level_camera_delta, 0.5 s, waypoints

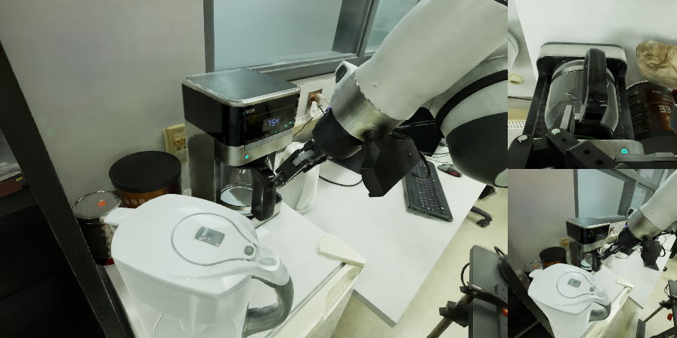R 92 273 402, -35 86 36, -71 1 -71, 87. Camera 653, 4 55 83, 100 -7 0

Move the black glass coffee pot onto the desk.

R482523563500513503501
